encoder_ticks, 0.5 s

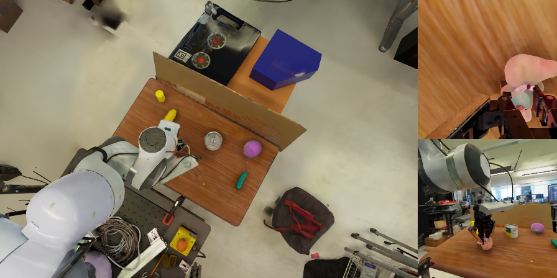R joints 1 25 0 -138 -1 164 -60, 494 12 23, 2 0 -100, -88 47 -1, 25. Camera 461 -167 1056, 15 8 -98, 54 -84 1
2063,2328,2045,480,2042,3909,1361,25

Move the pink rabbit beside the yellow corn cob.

2068,2261,2041,461,2037,3851,1367,0
